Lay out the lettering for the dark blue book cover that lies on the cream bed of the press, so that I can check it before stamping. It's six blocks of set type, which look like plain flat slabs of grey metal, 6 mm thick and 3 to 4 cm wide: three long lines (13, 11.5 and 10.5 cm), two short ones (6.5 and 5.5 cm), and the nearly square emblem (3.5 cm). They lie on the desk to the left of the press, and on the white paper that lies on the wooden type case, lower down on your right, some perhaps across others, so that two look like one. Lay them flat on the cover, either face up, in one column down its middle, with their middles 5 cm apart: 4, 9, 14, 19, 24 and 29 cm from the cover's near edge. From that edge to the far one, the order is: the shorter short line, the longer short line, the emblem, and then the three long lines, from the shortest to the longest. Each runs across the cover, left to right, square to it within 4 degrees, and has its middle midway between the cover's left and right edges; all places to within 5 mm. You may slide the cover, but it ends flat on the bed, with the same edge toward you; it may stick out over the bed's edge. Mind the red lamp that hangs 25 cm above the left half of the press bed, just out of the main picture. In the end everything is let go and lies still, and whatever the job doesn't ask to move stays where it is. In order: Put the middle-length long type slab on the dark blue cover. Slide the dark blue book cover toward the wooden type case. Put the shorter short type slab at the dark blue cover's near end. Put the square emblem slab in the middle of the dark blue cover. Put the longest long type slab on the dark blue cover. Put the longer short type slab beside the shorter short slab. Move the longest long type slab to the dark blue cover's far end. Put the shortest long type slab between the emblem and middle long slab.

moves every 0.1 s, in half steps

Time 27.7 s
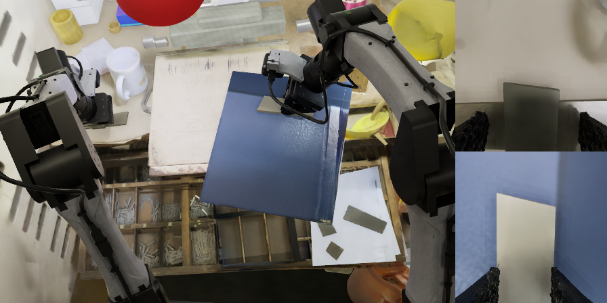C559 R515672380452587507521504598037 L406699396496591540600500509061

R500494500
R500492500
R500490500
R500490502
R498490504
R498490504
R499490506
R499490506
R499490506
R499490506
R499490506
R499490508
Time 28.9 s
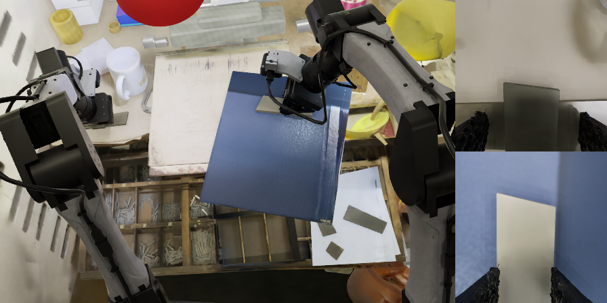C559 R514672380452587508521503598037 L406699396496591540600500509061

R501490506
R504496504
R506502499
R506506497
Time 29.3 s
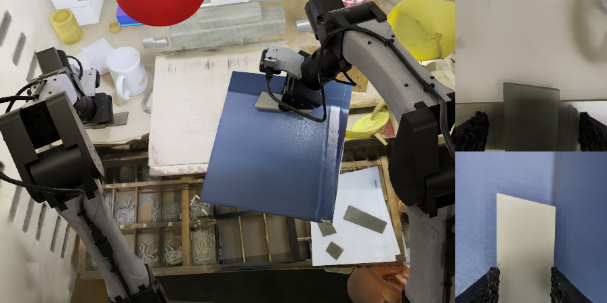C559 R514670380452587509521501598037 L406699396496591540600500509061

R504506500
R504504502
R504504502
R502504502
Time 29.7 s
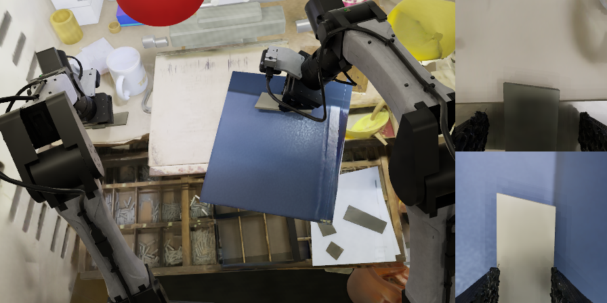C559 R514670380452587508521502598037 L406699396496591540600500509061

R500506500
R498506500
R500506500
R500504500
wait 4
R502504500
R506508497500496500490
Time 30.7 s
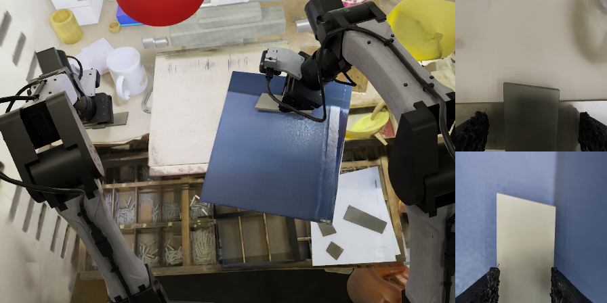C559 R514671380452587508520502598037 L406699396496591540600500509061

R506508499
R506508497
R506506497
R506506497
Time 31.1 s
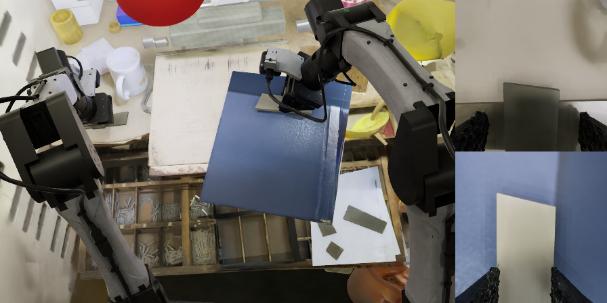C559 R514671380452587508519501598037 L406699396496591540600500509061

R506506497
R506506497
R504506498
R502506496
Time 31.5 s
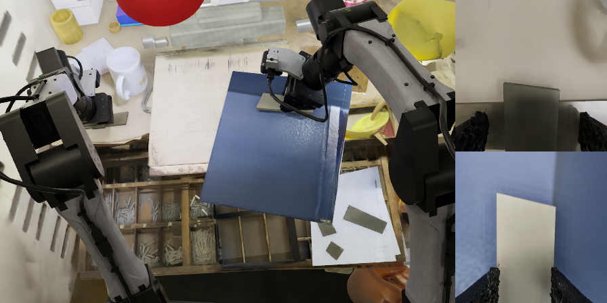C559 R515671380452587508519501598037 L406699396496591540600500509061

R500506496
R500504496
hold
hold
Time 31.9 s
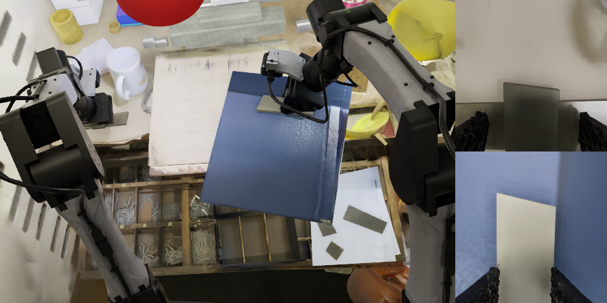C559 R515672380452587507519502598037 L406699396496591540600500509061

hold
hold
hold
R500498502500500500518 L500500500502502500460
R500498502500500500518 L500500500502502500460
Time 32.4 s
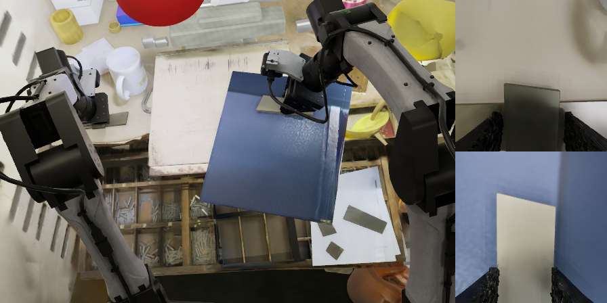C559 R515672380452587507519503598045 L406699396497591541600500509038

R500498502500500500516 L502502498500502500460
L502500498500502500468
R500496502 L502500498500500500468
R500494502 L502500498500500500468
R500490502 L502490498
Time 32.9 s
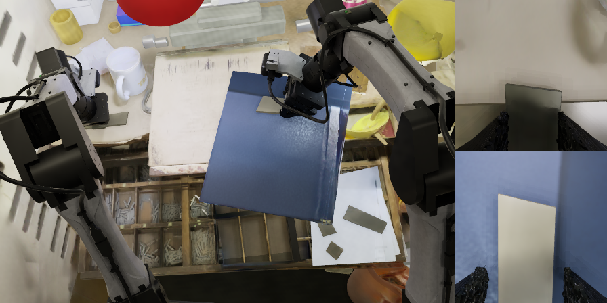C559 R515672380452587507519503598053 L406699396497591541600499509033

R500486502 L500480496
R500476502 L502460496500502500490
R500468502 L500440500
R503454494498502502500 L513412491502520502490
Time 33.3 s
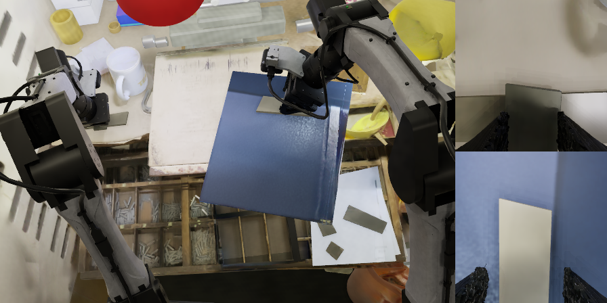C559 R514669380451587507519502598053 L407699394500593537600497508033

R508444485492504503500 L521386490506534503490
R524444463488506505500 L531372485513542507490
R538448444485508506500 L536358482519542508490
R546454427485508506500 L540352480523538510490
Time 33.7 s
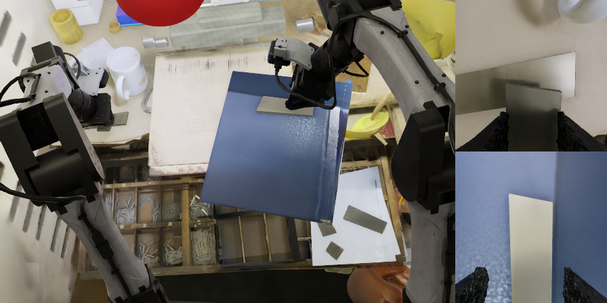C559 R518664377450586503522509597053 L413692390510594533599492490033

R551448414488508505500 L546360479523538512490
R553440410495506507500 L550378475521536510490
R553444410499504508500 L557394470517538508490
R541456429499502506500 L548414475515530506490
